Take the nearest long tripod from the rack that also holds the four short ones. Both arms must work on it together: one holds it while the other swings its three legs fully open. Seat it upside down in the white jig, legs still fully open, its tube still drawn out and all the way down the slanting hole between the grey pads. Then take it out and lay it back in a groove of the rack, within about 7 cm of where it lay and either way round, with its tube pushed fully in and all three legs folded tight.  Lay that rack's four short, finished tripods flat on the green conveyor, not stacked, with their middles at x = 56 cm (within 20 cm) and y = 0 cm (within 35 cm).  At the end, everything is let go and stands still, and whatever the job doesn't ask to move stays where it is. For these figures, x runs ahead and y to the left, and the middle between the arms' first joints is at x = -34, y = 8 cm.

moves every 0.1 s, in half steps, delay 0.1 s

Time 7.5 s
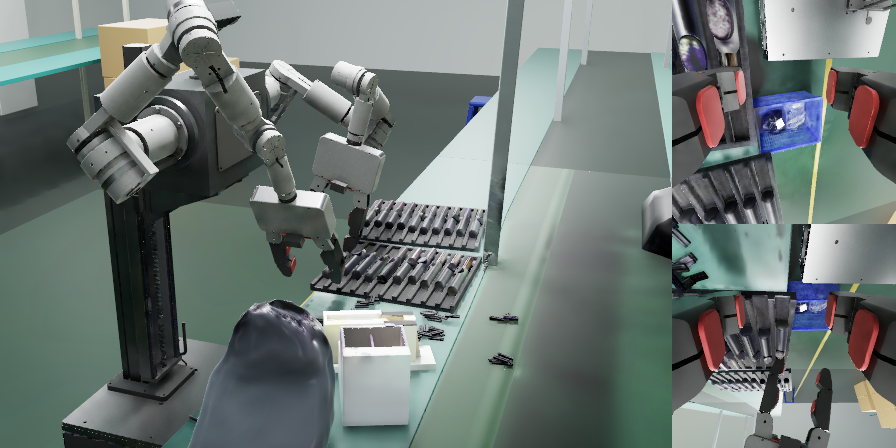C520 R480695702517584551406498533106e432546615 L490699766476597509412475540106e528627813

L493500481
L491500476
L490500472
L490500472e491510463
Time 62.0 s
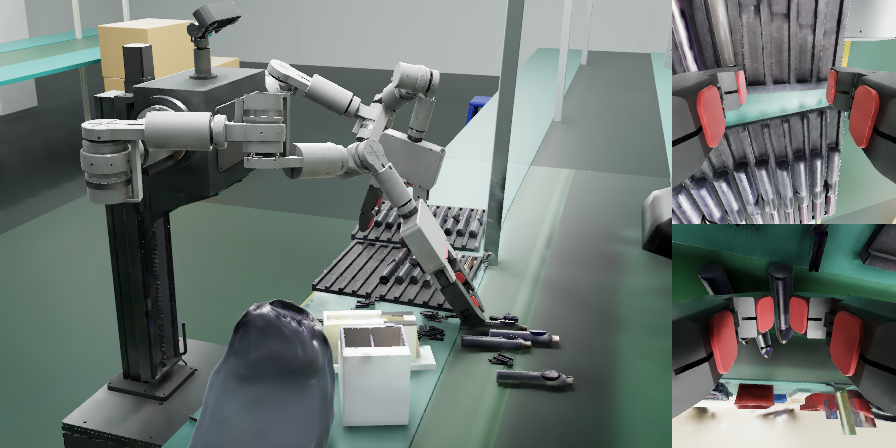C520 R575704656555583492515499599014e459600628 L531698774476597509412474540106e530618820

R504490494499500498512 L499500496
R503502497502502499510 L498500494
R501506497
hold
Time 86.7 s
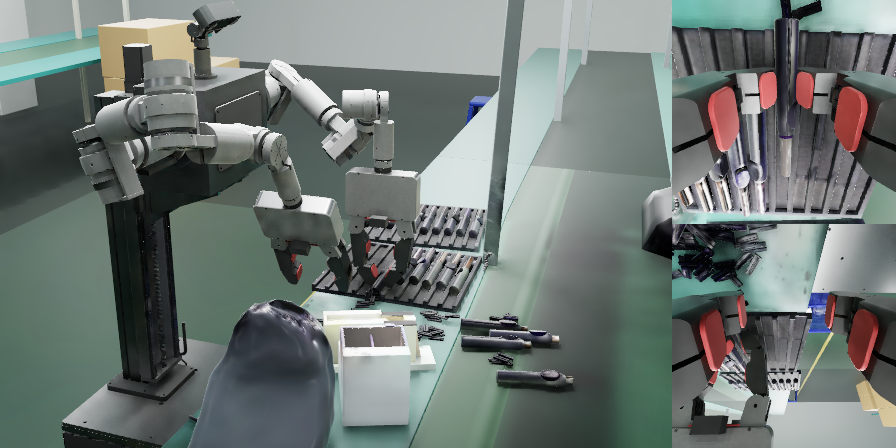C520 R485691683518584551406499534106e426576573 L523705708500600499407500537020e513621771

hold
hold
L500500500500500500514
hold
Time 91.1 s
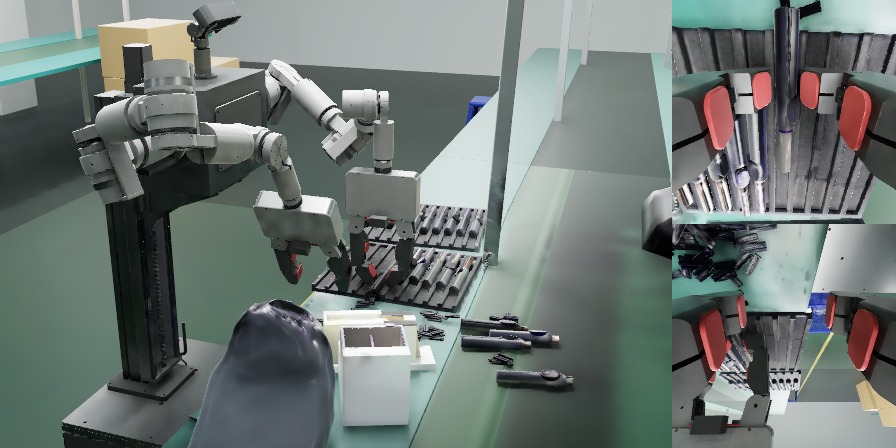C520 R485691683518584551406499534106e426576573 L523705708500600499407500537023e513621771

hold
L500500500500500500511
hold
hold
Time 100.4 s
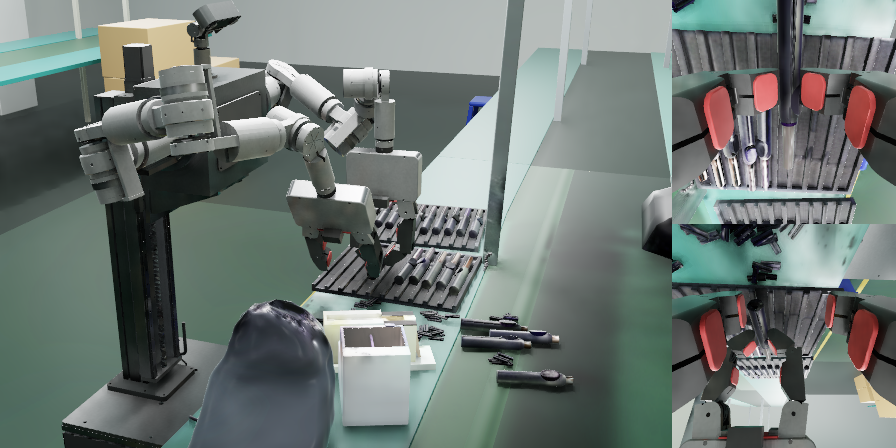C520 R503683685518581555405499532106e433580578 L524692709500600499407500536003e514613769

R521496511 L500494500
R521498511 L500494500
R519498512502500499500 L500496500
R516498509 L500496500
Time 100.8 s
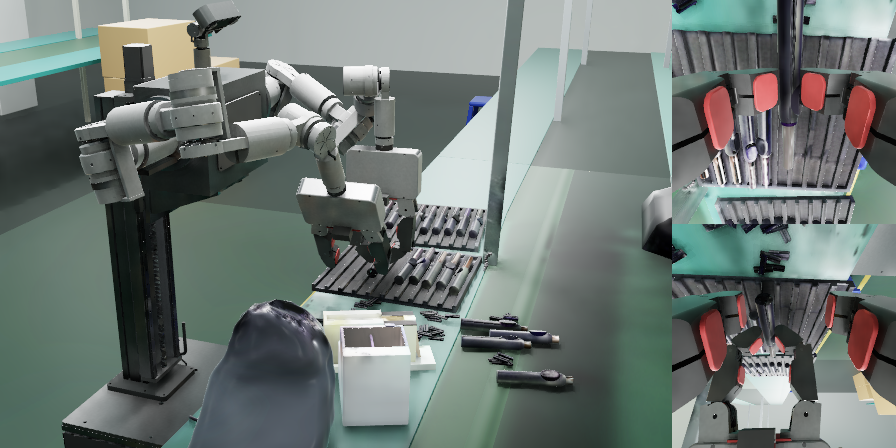C520 R508683687517581556405499532106e437582580 L524691709500600499407500536003e513612769

R514500508 L500496500
R511500507
R509500507502498499500
R511500507
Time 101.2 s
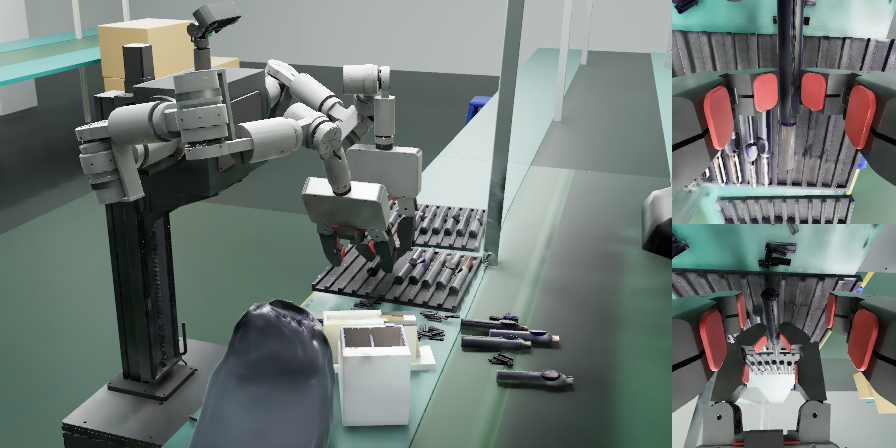C520 R511682689518580557405499531106e438583582 L524691708500600499407501536003e513611768

R511500507
R509500507
R508500505
R507502506
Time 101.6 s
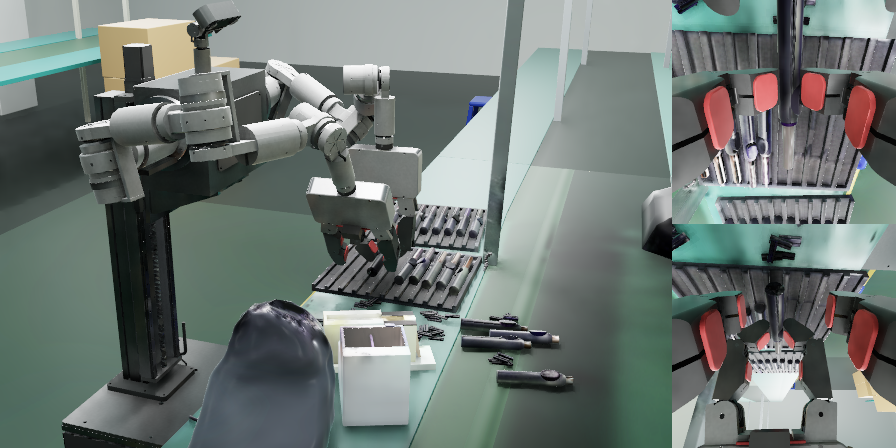C520 R513682690518580558405499531106e440584583 L524691708500600499407500536003e513611768

R507500506
R506500504
R506500504
R505502502
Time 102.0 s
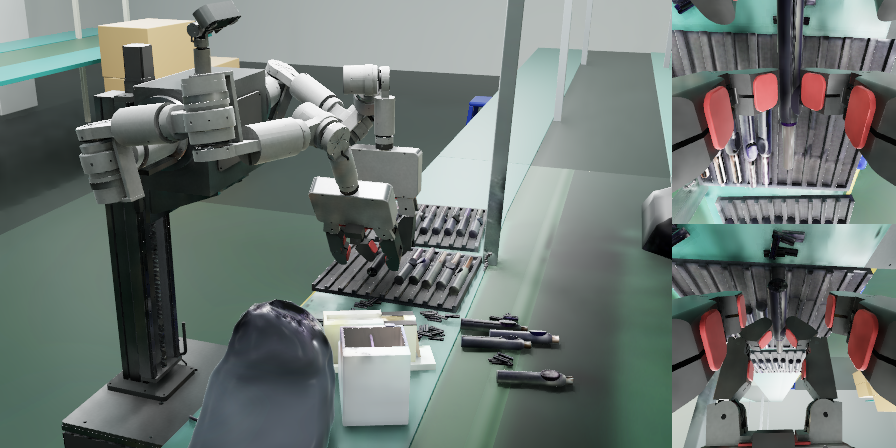C520 R514682691518580558405499531106e441584585 L524691708500600499407501536003e513611768

R505502502502498499500
R503500503
R503500503
R503500503
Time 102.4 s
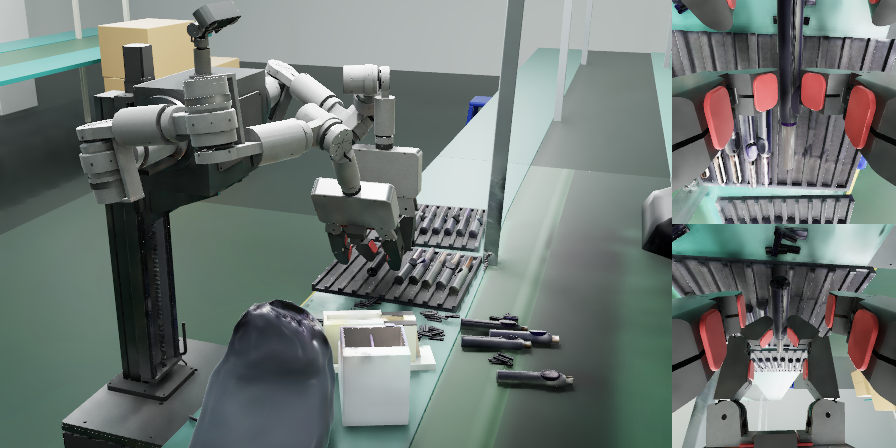C520 R515682692517579558405499530106e442585585 L524691708500600499407501536003e513611768

R505500502
R505500502
R503500503
R503500503
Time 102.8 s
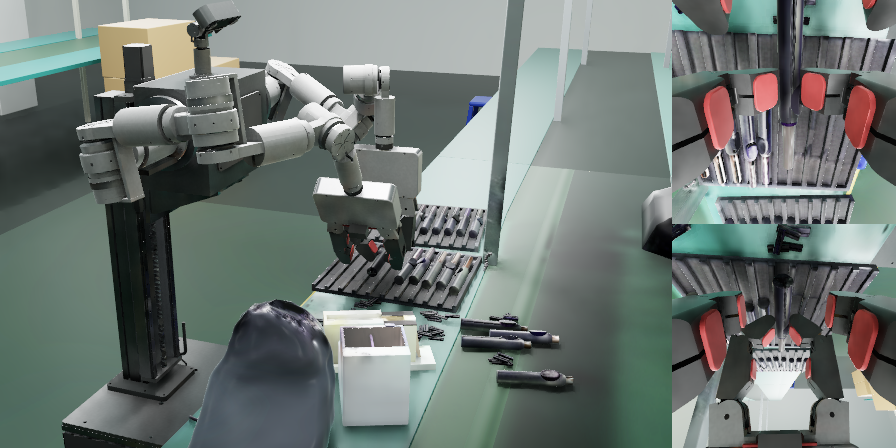C520 R516682692517579558405499530106e442585586 L524691708500600499407501536003e513611768

R503502503
R503502503
R503500503
hold
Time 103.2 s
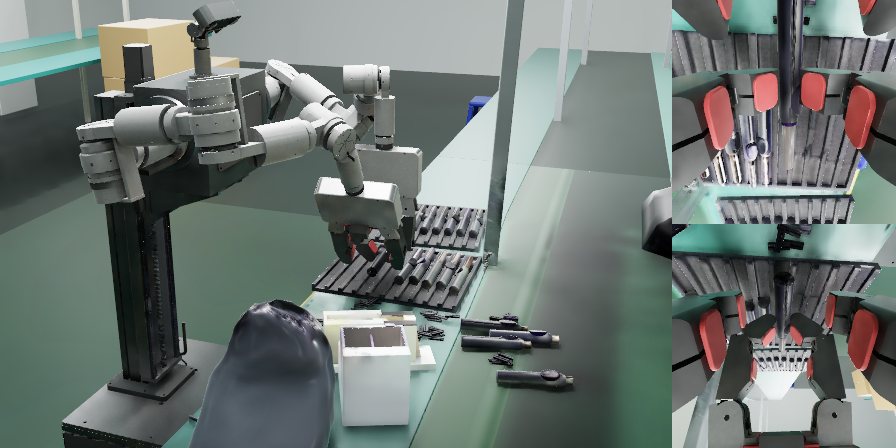C520 R517682693517579558405499530106e443586587 L524691708500600499407500536003e513611768

hold
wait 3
R501508504496500501500
R503516509491500503500
R503510508492500503500
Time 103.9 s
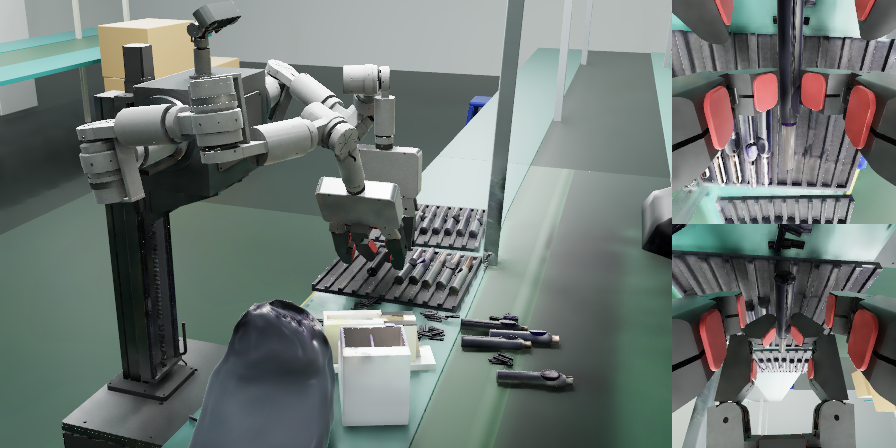C520 R517684694517580557405498530106e444586588 L524691708500600499407500536003e513611768

R503510508494500500500
R503514508494500502500
R503512508
R501510504498500501493
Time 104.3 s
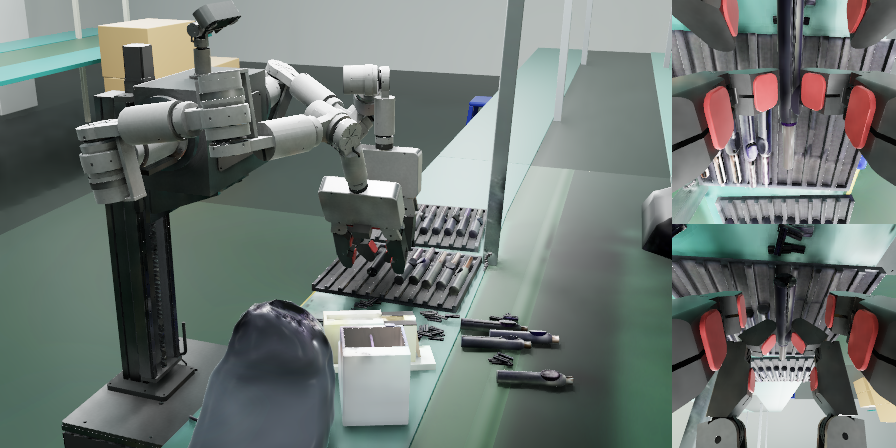C520 R518686695516583553405498530106e447585593 L524691708500600499407500536003e513611768

R500512500498502501493
R500514500500502500489
R500512500500500500487
R500506500500500500507
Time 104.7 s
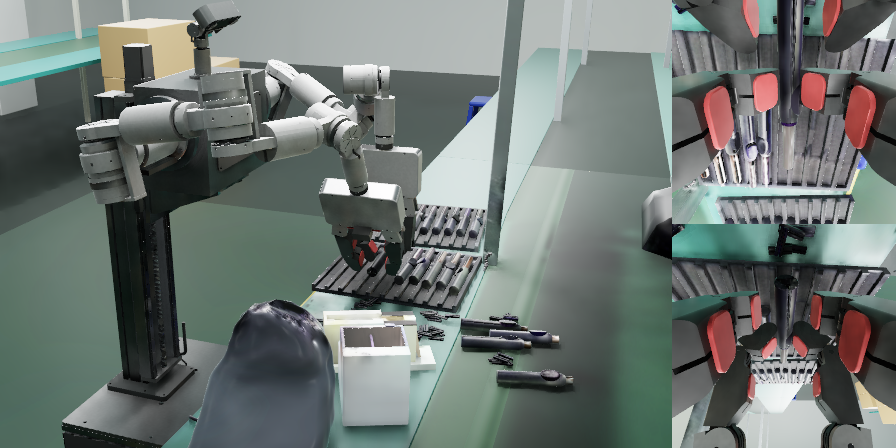C520 R518688696516584553405498531080e448585594 L524691708500600499407500536003e513611768

R500506500500500500487
R502508499500500500487
R502508499500500500487
R500508500500500500487
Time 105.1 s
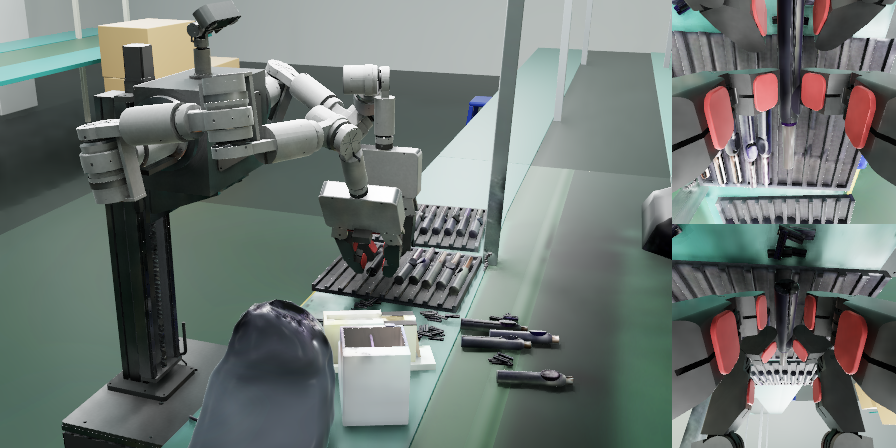C520 R518690695516584553405498531061e448586594 L524691708500600499407500537003e513611768

R500508500500500500487
R500506500499500498487
R500504500500500500487
R501504502500500500489
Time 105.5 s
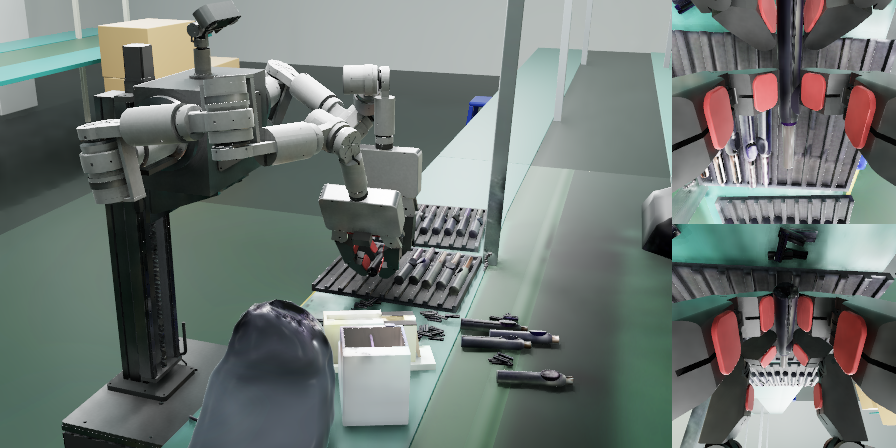C520 R518691695516584553405499531030e448586594 L524691708500600499407500536003e513611768

R501504502500500500487
R503504501500500500492
R501504502500500500495
R501504502
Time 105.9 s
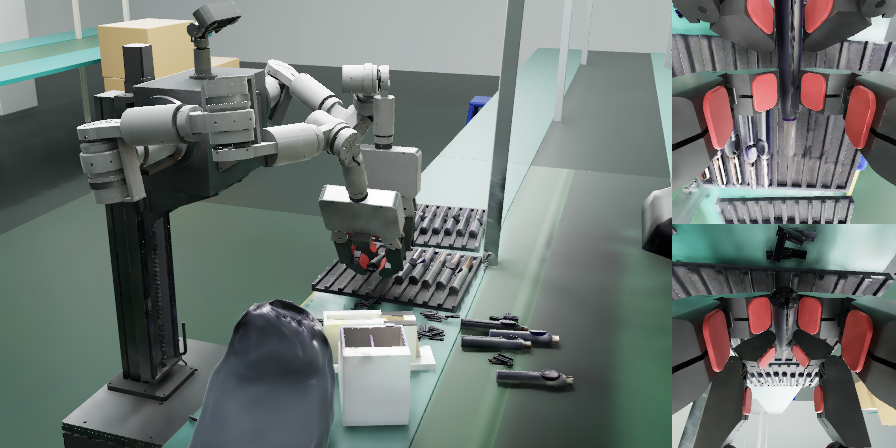C520 R518692696516584553405499530008e448587594 L523690708500600499407500537003e513611768

R501504502
hold
R503504501
R503504501
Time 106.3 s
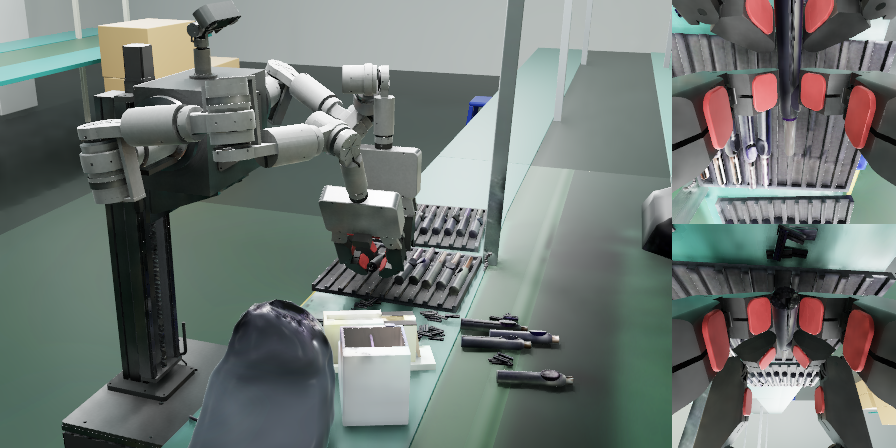C520 R518692696516583553405499531005e448587595 L523690708500600499407500536003e513611768

R501504502
hold
hold
R500502500
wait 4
L500498500500500500518
L500496500500500500518
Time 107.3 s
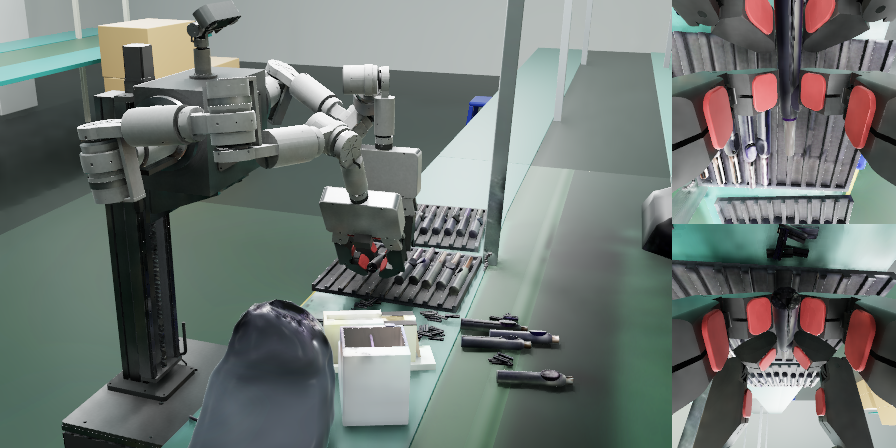C520 R519693697516583553405499531003e449588595 L524691708500600499407500536003e513611768

L500490500500500500540
L500486500500500500525
L501482504500500500540
L503482508500500500531
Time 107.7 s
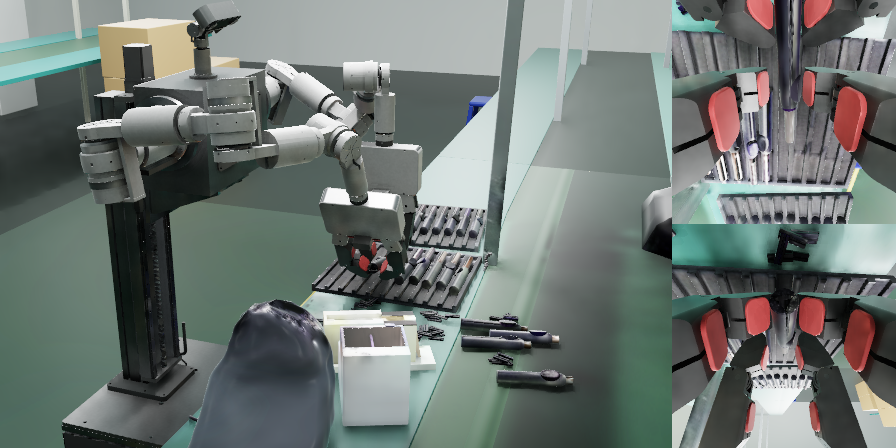C520 R519694696516584552405499531003e449588595 L524689709500600499407501536051e513610768

L506484515500500500538
L506488523500500500525
L508490527500500500508
L506490523e516494522
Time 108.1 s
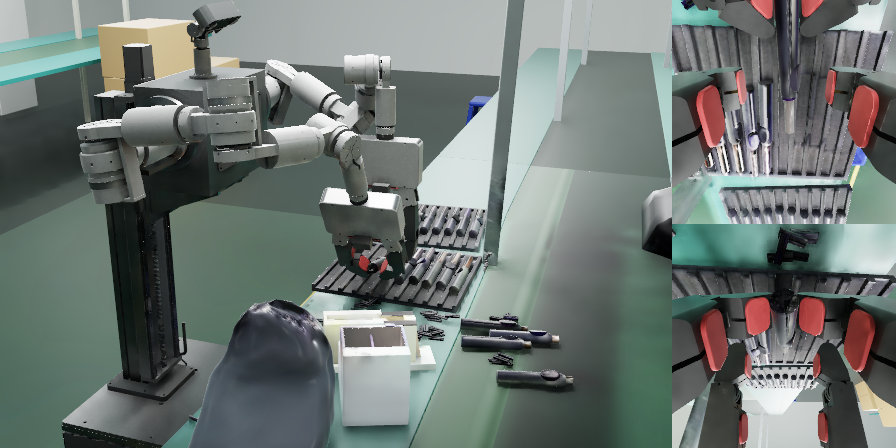C520 R519694696516584552405499531003e449588595 L525685712500600499407501537106e515609770

L506492523e516494522
L507494525
L506494523
L506496521
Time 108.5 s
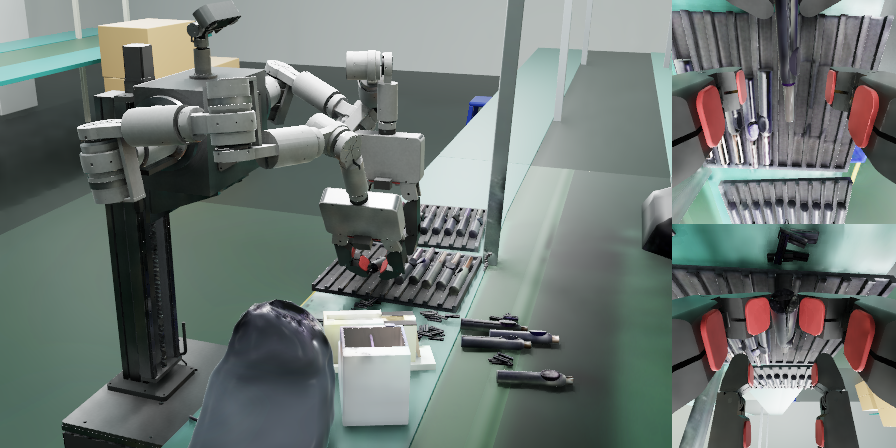C520 R519694696516584552405499531003e449588595 L526684717500600499407501537106e518609774

L504496518
L504496518
L502498510
L501500508
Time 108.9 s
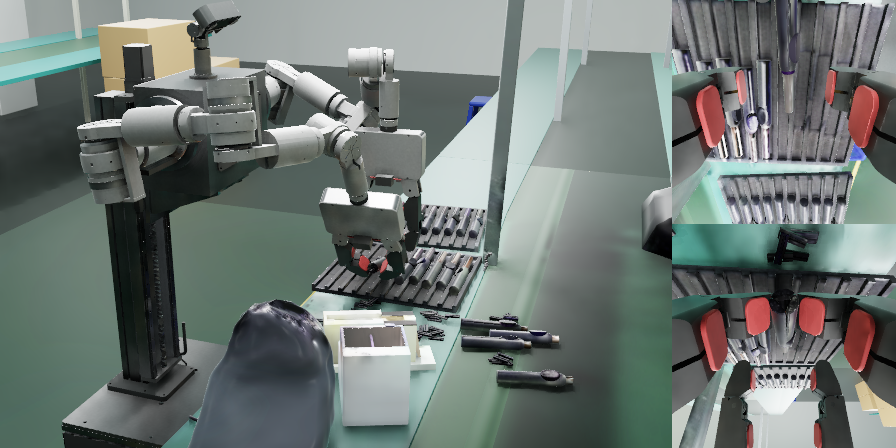C520 R519694696516584552405499531003e449588595 L528683721500600500407501537106e520610777

L502500512e509494514
L505500513e510494516
L505498513
L502498510
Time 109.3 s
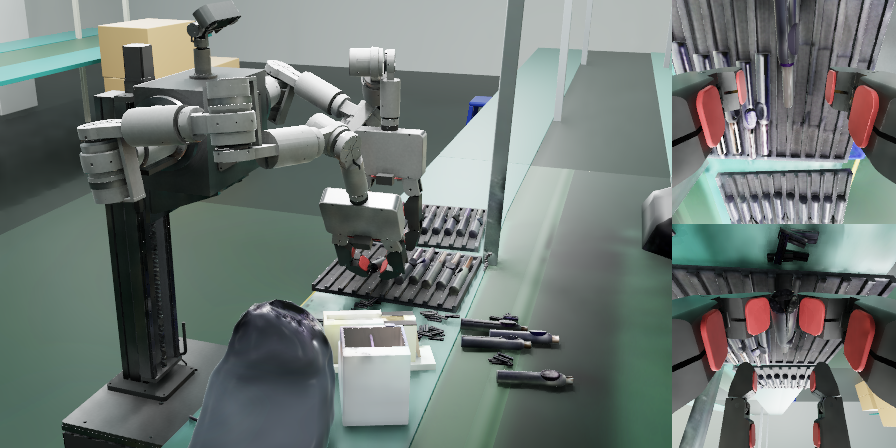C520 R519694696516584552405499531003e449588595 L528683723500600500407500537106e521610779

L501500508
L503500508
L503500508
L500500506
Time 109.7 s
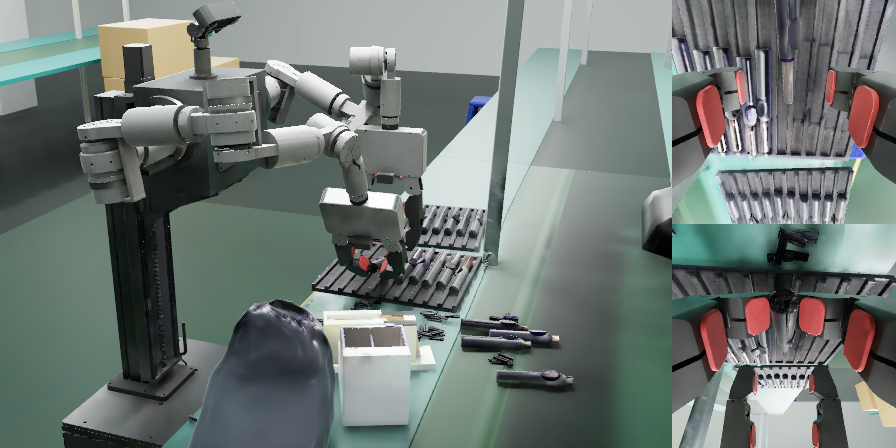C520 R519694696516584552405499531003e449588595 L529682724500600499407501537106e522610780

L500500506
L502500506
L502500506
L500500504
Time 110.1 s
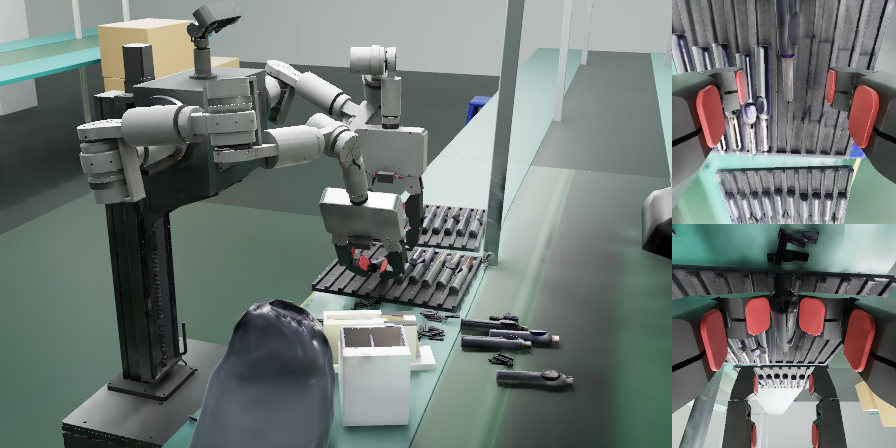C520 R519694696516584552405499531003e449588595 L529682726500600499407501537106e522611782

L500500504
L501498504
L501498504
L501500504
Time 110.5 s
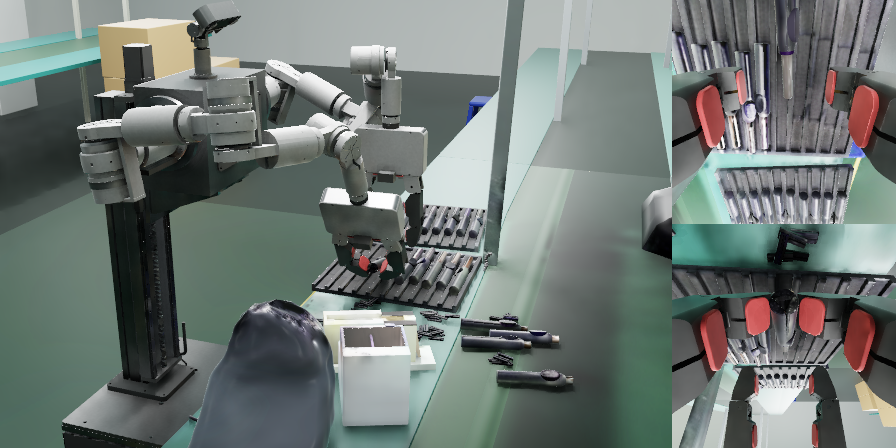C520 R519694696516584552405499531003e449588595 L529682727500600499407500537106e522611782

L502500506
L501500504
L500500504
L500500504
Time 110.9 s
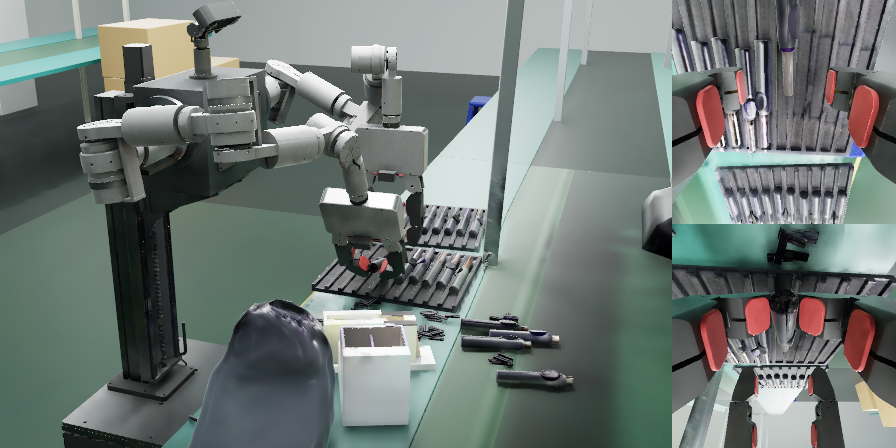C520 R519694696516584552405499531003e449588595 L529682728500600499407501537106e523611783

hold
hold
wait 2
R500498500 L499506498496500501500
R500496500 L497512497492500503500
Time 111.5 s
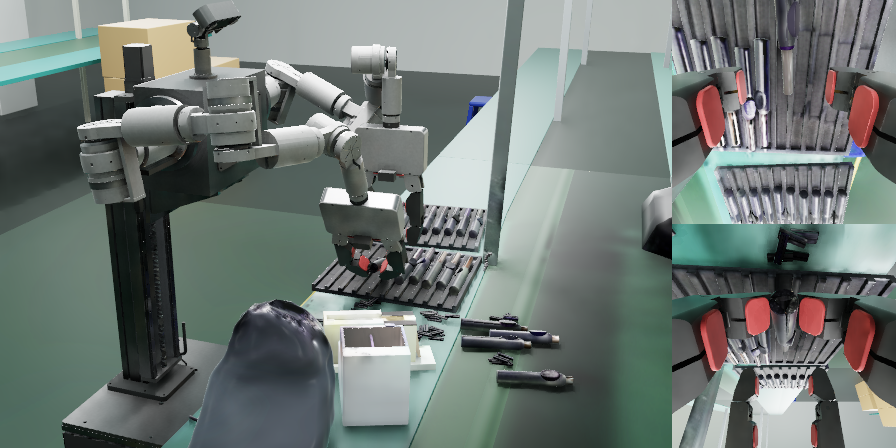C520 R519694696516584552405499531003e449588595 L529682728500600499407501537106e523612784

R500494500 L497514497491498503500
R500494500 L497514497492498503500
R500492500 L497512497492498503500
R500492500 L497510497492498503500
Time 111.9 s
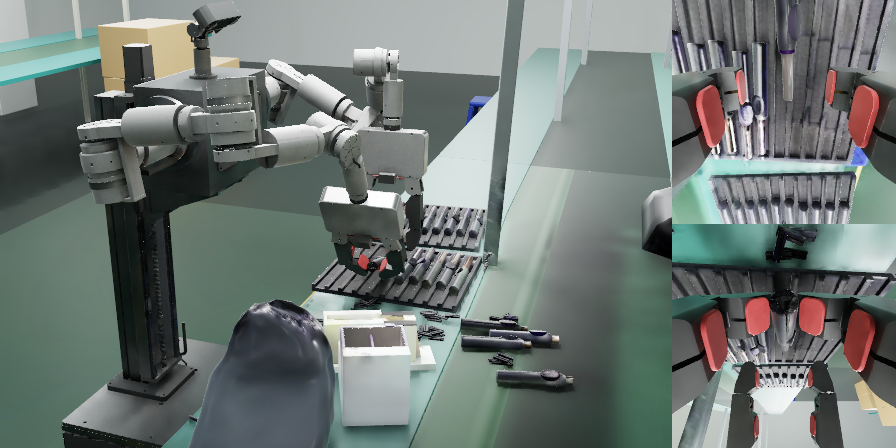C520 R518693696515584552405498531003e449587595 L529685728498600493407501536106e524616788

R500492500 L497510499492498503500
R500492500 L497508499494500502500
R500492500 L499508498494500502500
R500494500 L499506496
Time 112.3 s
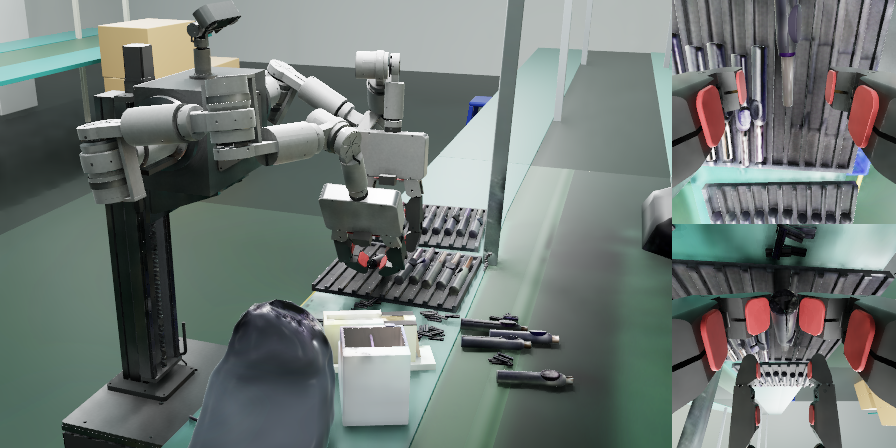C520 R518691697515584552405499530003e448587595 L528687727497599488406501535106e525620791

R502494499 L499506498496498501500
R500494500 L499506498496498501500
R500496500 L498506501496498501500
R500496500 L500504500496500500500
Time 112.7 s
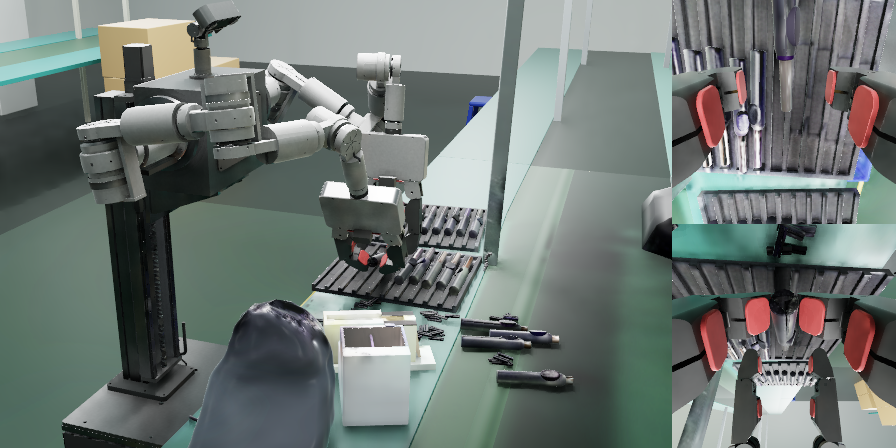C520 R518690697516584552405499530003e448586595 L528688727495599486406501535106e525623794

R500496500 L499504498496500501500
R500494500 L499506498496498501500
R500494500 L499506498496498501500
R500496500 L500504500
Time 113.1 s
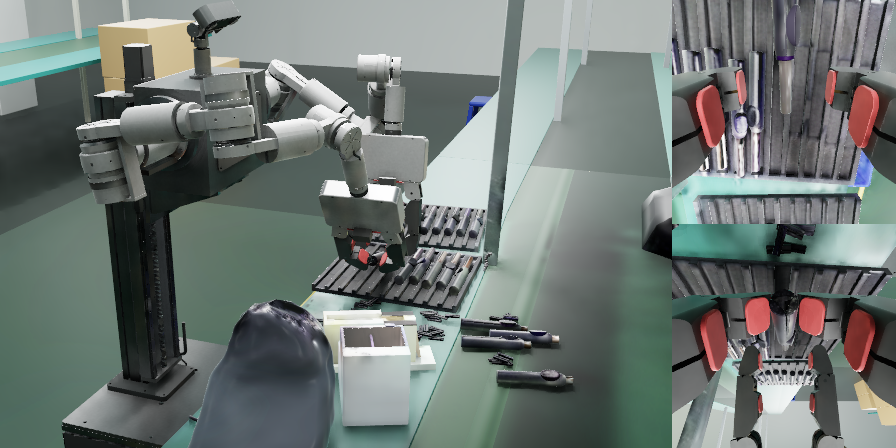C520 R518689697515584552405499530003e448586595 L528689727495598483406501534106e525625795

R500498500 L500504500496500501500
R500496500 L499504498
R500496500 L499504498496500501500
R500496500 L499504498494498502500
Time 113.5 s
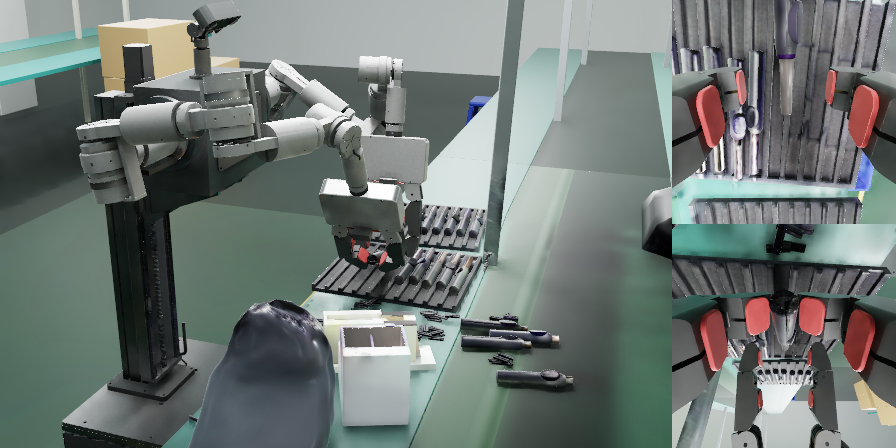C520 R518689697515584552405499530003e448585595 L527690726494598481406501533106e525627798

L500504500
hold
hold
hold
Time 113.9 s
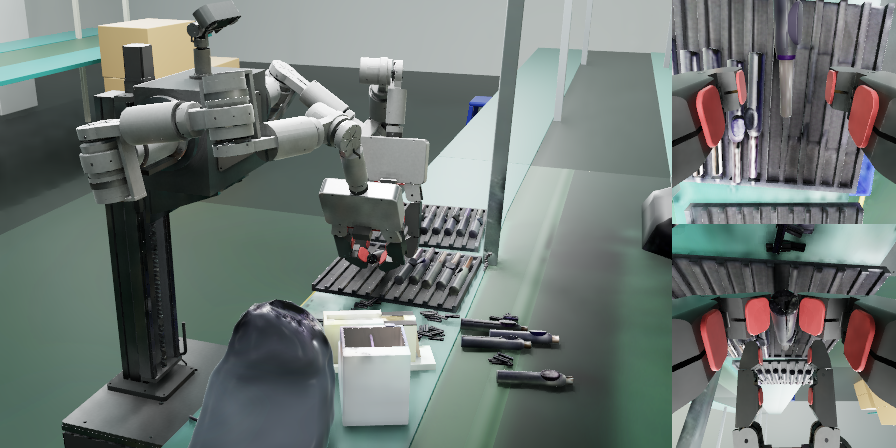C520 R518688697515584552405499530003e448585595 L527690726493597479406501533106e525629799

hold
L499506498497500499493
L499510498494498500493
L497512499494496502492
L497510499498498501487
L497508499500500500487
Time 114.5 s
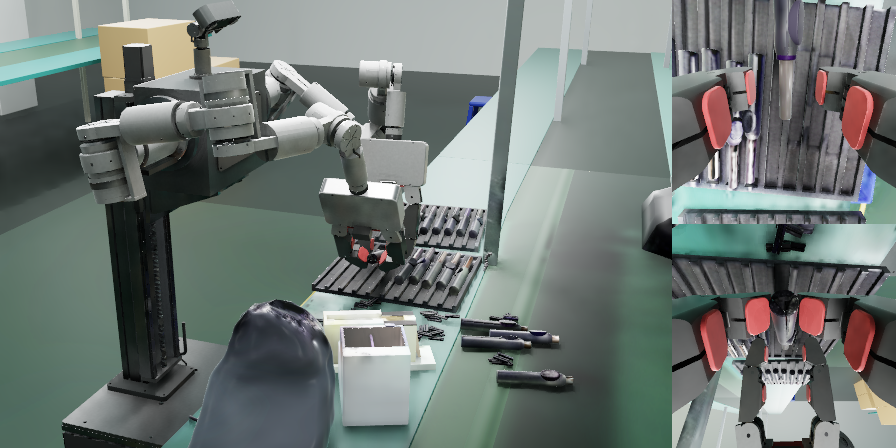C520 R518688697515584552405499530003e448585595 L527692726493597475405501531087e524631802

L500506500500500500487
L500506500500500500487
L499504498500500500487
L499502498500500500487
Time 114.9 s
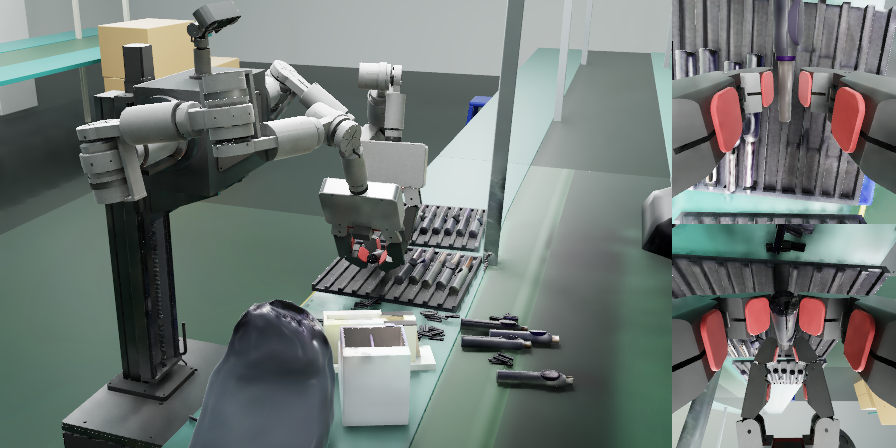C520 R518688697515584552405499530003e448585595 L527693726493597475405501531051e524632802

L500502500500500500487
L500504500500500500490
L499506498500500500487
L499504498500500500495
